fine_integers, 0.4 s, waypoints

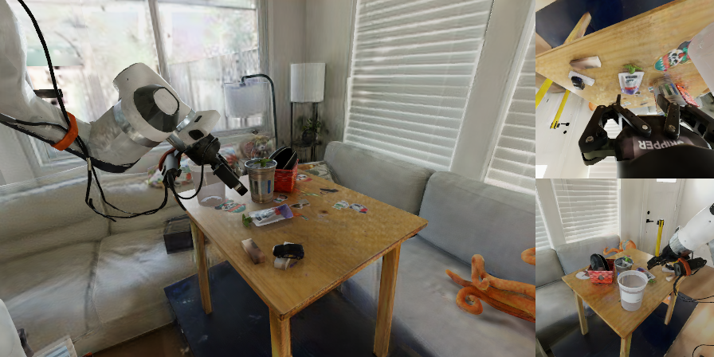R 512 63 114, 55 -24 -80, 43 90 3, 80. Camera 133 -437 385, 64 67 -38, 72 -70 -3
51248,6340,11399,5640,24416,-1465,8040

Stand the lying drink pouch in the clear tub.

51341,5476,2685,5074,25373,-1503,8016
